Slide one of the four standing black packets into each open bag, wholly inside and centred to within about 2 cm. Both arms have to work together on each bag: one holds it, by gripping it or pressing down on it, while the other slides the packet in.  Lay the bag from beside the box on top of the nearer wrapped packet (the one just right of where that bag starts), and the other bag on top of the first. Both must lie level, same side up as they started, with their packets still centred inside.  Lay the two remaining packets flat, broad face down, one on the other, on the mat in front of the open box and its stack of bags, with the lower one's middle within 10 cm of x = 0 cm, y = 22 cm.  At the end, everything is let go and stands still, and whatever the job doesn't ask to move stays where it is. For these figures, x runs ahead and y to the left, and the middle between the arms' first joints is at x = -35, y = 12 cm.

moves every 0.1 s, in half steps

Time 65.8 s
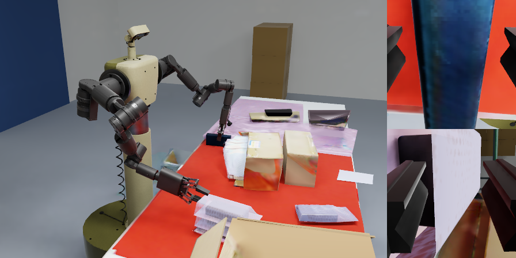C521 R513698574590528467524404485035e433614564 L541718786484599505474501404058e521655839

R458474526 L500510500
R465466521
R479470512
R489478506e505476502
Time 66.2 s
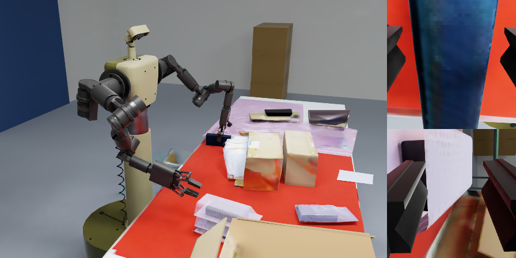C521 R505693579590528467524404484035e432612563 L541720786484599505474501404058e520655839

R497488503e508482505
R501496502
hold
hold
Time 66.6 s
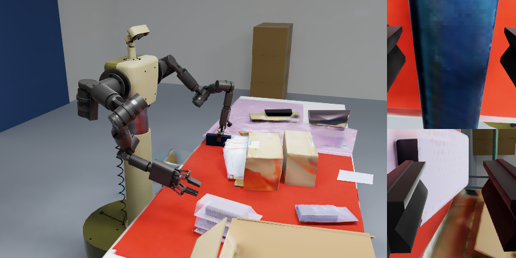C521 R505691579590528467524404484035e435611566 L541720786484599505474501404058e520655839

R498498518504504499540 L500500500500502500460
R496498536507508495540 L500500500500502500460
R493500569510516492532e621534615 L500500500500500500460
R493498598514522493513e611560628 L500500500500500500467
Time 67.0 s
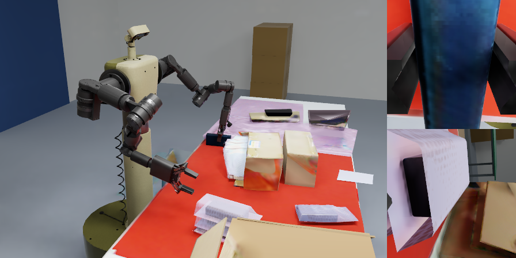C521 R504690588587526459518405476075e449615579 L541720786484599505473501404034e520655839

R492500618522530507500 L500500500500500500467
R488502624528536519500 L500500500500500500467
R489494627530532525500e532500571 L500484500
R488498624535530526500e519506551 L500468500
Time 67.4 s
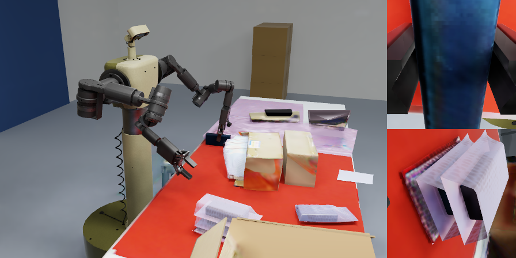C521 R501691612573545448521413455076e462618600 L540719786483598506473501404034e521655839

R489498621535524521500 L500436500
R488500624537518520500 L500410500
R488498624538518518500 L496414482492500501490
R488498624539518513500 L490424466482498504490
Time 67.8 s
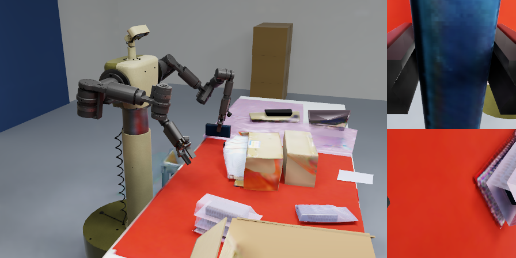C521 R499690642554571455522436426076e466620612 L539701784482598502474497404034e524650838

R488498624538516512500 L477456436466496510490
R488498626538514510500 L467488410452494515490
R488498626537514508500 L463498405449496519490
R488498624537514508500 L464498407447498519490
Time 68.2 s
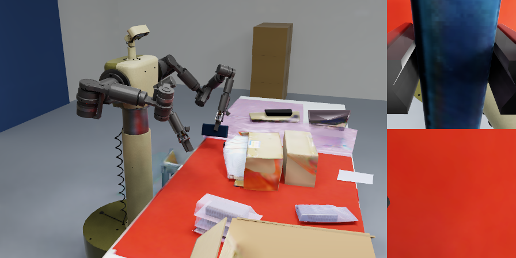C521 R497689665545584469517458411076e467623623 L534697768474592472478466409034e521654839

R488498624539514507500 L464496409447498519490
R488498624539514507500e494538549 L465496411450498520490
R489498610536512504500e492538543 L466498412449496517490
R491498597533512503500 L466496412446496515490
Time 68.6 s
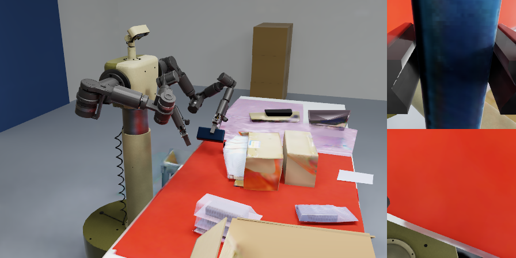C521 R495689693539592492507489401076e466630633 L526696745463566435486427433034e507669838

R494498577525510504500 L465496415445494514490
R495498562520508503500 L467496414447492511490
R496500542513504502500 L467496414450488508490
R497500527509502501500 L468496414451484507490
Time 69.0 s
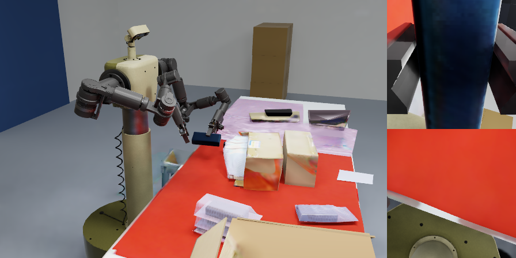C521 R494689705537593503502502400076e465633637 L519695726465533412494406467034e488683831

R498498513 L469496422457480505490e391550442
L472496429465478502490e393540439
L478496440475480501490
Re505486496 L482498451482482502490
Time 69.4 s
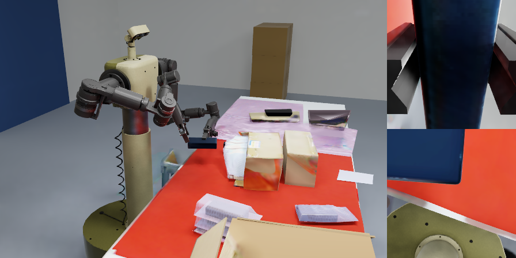C521 R493688707537593504501504400076e465634638 L514694712479510403498401490034e467691821

Re505484496 L488500466488488502490
L491500480494492502490
L497498491
hold
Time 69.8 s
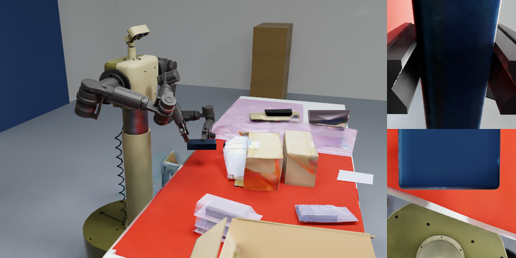C521 R494688707537593504501504400076e465632637 L512695708485506401499400494034e460692817

hold
hold
hold
hold
R505510502498502501500
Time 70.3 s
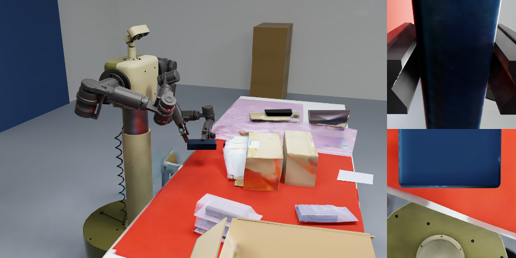C521 R494689707536593504501504400076e465632637 L512695708485506401499400494034e460692817

R510520505
R513524506499502503500
R512528504
R512530504
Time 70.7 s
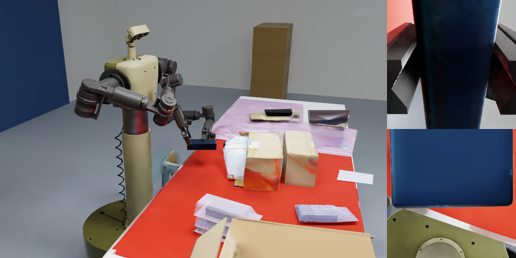C521 R496694708536593503499503400076e465634638 L512695708485506401499400494034e460692817

R511530502
R509524501
R508520499
R504510501
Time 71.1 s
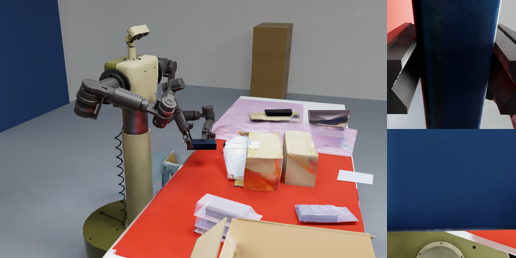C521 R498699708536593503500503400076e464636638 L512695708485506401499400494034e460692817

hold
hold
hold
R500500500500500500460
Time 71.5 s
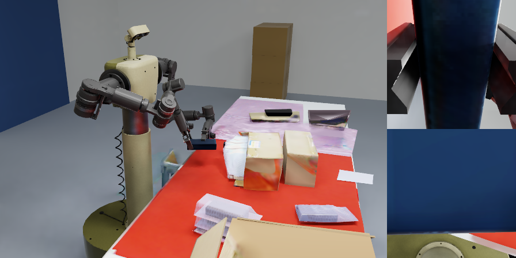C521 R498699708536593503499503400074e464636638 L512695708485506401499400494034e460692817

R500500500500500500460
R500500500500500500460
R500500500500500500460
R500500500500500500460
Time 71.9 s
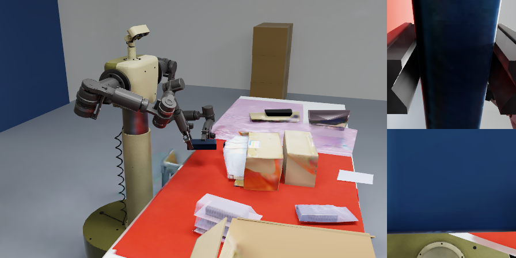C521 R498699708536593503500503400072e464636638 L513695708485506401499400494034e460692817

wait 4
L500500500500500500526
L500500500500500500526
L500500500500500500524
L500502500499500498509
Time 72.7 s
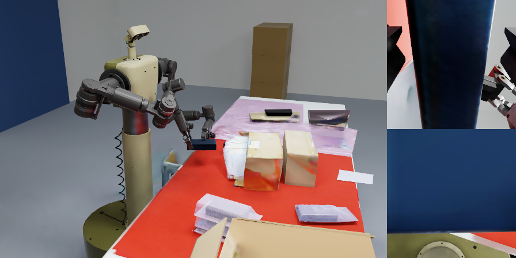C521 R498699708535593503500503400072e464636638 L512694708485506401500400494058e460692817

hold
hold
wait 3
L503500520
L506498538
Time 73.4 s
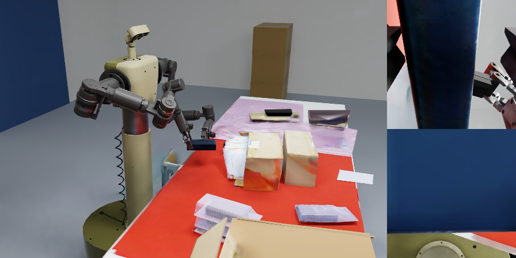C521 R498699708535594503500503400072e464636638 L513693710484505401499400495058e461691819

L516500562506500500500
L525500580514500497500
R499518498 L540506568533502492500
R499536498 L550510550552502490500
